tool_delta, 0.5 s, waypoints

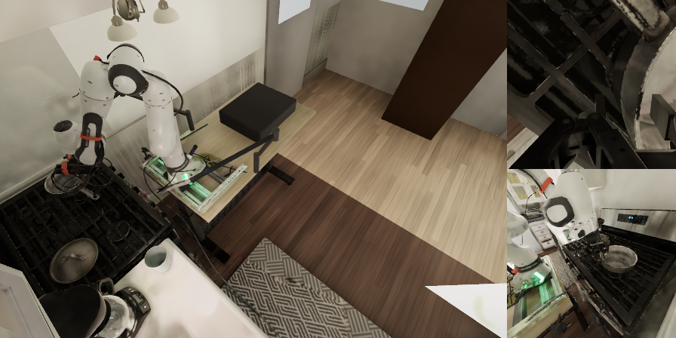R -847 997 726, -23 97 -3, -96 -23 -14, 45. Camera 1116, 0 79 61, 100 0 0

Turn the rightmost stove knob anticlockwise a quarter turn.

R491491441501499514499
